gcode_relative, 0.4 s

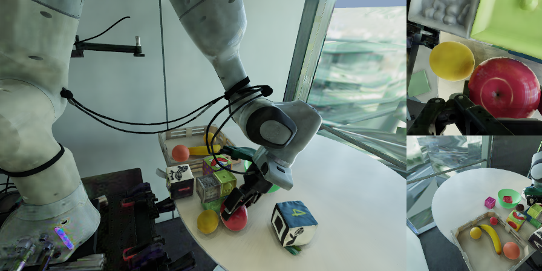R 424 -119 31, -44 6 -89, 86 32 -40, 72. Camera 189 -449 493, 33 82 -47, 93 -36 4

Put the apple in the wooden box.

G91 G1 X38.7 Y2.7 Z81.7 A0.5 B-1.6 C0.5 S32.1
